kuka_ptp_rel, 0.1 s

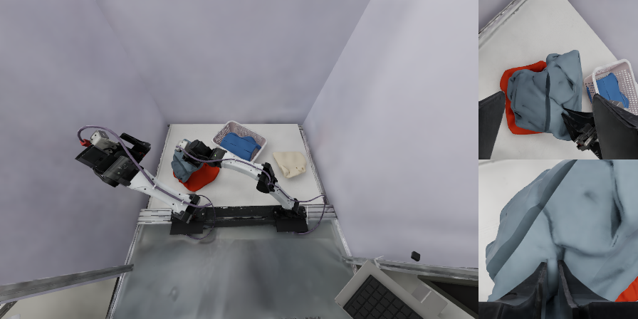R joints 66 136 135 -32 -4 -7, 253 285 214, 28 80 -53, 96 -29 6, 10. L joints 65 63 101 -75 42 -9, 187 430 420, 86 27 -44, 48 -71 52, 87. Camera -177 32 955, 51 -4 -86, -3 -100 3

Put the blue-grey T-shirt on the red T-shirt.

R: PTP_REL {A1 -1.14, A2 0.04, A3 -0.26, A4 -1.32, A5 -0.42, A6 -0.94}
R: GRIP(0.0)
L: GRIP(87.6)
